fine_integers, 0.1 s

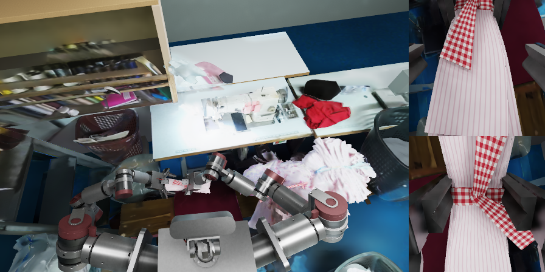R 334 92 61, 23 40 -89, 97 -10 21, 39. L 333 141 86, 12 -51 -85, -97 11 -20, 82. Camera -120 -11 1279, 53 -2 -85, -9 -100 -3
33410,9161,6073,-21262,-20104,-6857,3948,33334,14101,8600,18148,-21374,7037,8202

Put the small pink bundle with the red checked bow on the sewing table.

33422,9147,6064,-21271,-20098,-6856,0,33418,14106,8274,18150,-21378,7028,8202
